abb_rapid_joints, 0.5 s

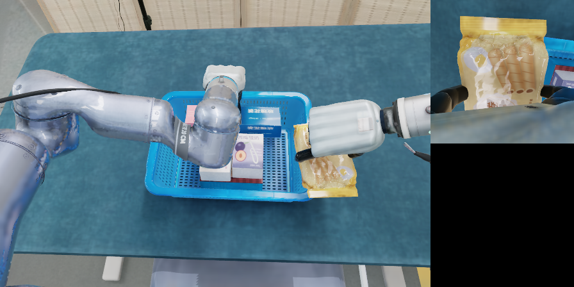R joints 68 -53 -13 -90 -132 61 6, 321 -136 178, 3 -2 -100, -11 99 -3, 70, tips -10 86 127, -21 144 141, -24 80 87, -36 83 68, -53 81 63. L joints -76 -103 -45 -89 -13 82 80, 461 28 129, -5 -29 -96, 100 0 -6, 63, tips 4 84 129, 19 137 143, 23 75 89, 35 81 71, 51 82 61. Camera 3 -1 712, 53 10 -84, 8 -99 -7
T_ROB_R: MoveAbsJ [68.2,-53.5,-12.8,-89.8,-131.6,61.0,5.8], vmax, fine, tool0;
T_ROB_R: g_MoveTo 69.8;
T_ROB_R: Set_thumb [-9.5,86.2,127.3];
T_ROB_R: Set_index [-20.5,143.7,140.8];
T_ROB_R: Set_middle [-23.8,79.8,86.5];
T_ROB_R: Set_ring [-35.5,82.7,67.9];
T_ROB_R: Set_little [-52.9,81.3,63.2];
T_ROB_L: MoveAbsJ [-75.5,-103.4,-45.4,-89.1,-13.2,82.1,79.9], vmax, fine, tool0;
T_ROB_L: g_MoveTo 62.7;
T_ROB_L: Set_thumb [4.0,83.8,128.7];
T_ROB_L: Set_index [19.0,136.6,142.9];
T_ROB_L: Set_middle [23.0,75.4,88.7];
T_ROB_L: Set_ring [34.7,81.2,71.0];
T_ROB_L: Set_little [50.7,81.7,61.0];

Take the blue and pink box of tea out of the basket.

T_ROB_R: MoveAbsJ [56.9,-56.4,-14.2,-83.4,-131.2,66.3,1.0], vmax, fine, tool0;
T_ROB_R: g_MoveTo 25.3;
T_ROB_R: Set_index [-20.5,143.6,140.9];
T_ROB_L: MoveAbsJ [-76.7,-107.5,-41.5,-83.3,-10.7,80.4,79.8], vmax, fine, tool0;
T_ROB_L: g_MoveTo 20.5;
T_ROB_L: Set_thumb [2.8,90.1,122.5];
T_ROB_L: Set_index [19.2,130.0,142.3];
